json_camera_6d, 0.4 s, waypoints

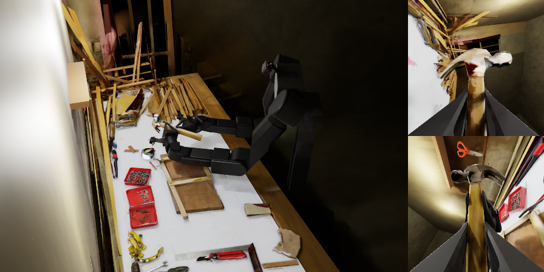R -136 -33 1905, -73 22 -65, -25 80 55, 29. L -189 -49 1902, -28 -74 61, 22 -67 -71, 26. Camera 1228, 0 -83 -56
{"right": {"position": [-0.136, -0.033, 1.905], "rotation": [-0.635, -0.565, 0.527, -0.252, 0.796, 0.551], "gripper": 0.029}, "left": {"position": [-0.189, -0.049, 1.902], "rotation": [-0.933, 0.067, -0.354, 0.222, -0.666, -0.712], "gripper": 0.026}}

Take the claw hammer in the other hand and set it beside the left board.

{"right": {"position": [-0.136, -0.034, 1.904], "rotation": [-0.634, -0.566, 0.527, -0.254, 0.796, 0.550], "gripper": 0.060}, "left": {"position": [-0.188, -0.050, 1.903], "rotation": [-0.933, 0.067, -0.354, 0.222, -0.666, -0.712], "gripper": 0.000}}
